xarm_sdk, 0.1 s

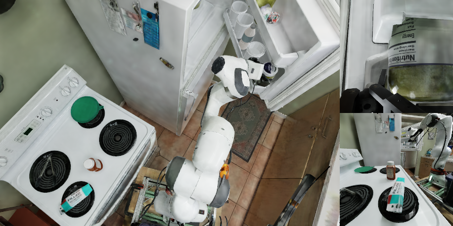R 693 -273 405, 41 -77 -48, 88 47 1, 87. Camera 101 75 1159, 34 8 -94, 23 -97 0
arm.set_servo_cartesian([693.2, -272.7, 405.5, 179.1, 61.1, 117.2])
arm.set_gripper_position(847)

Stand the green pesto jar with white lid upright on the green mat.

arm.set_servo_cartesian([697.7, -276.9, 405.4, 178.3, 61.9, 117.1])
arm.set_gripper_position(850)
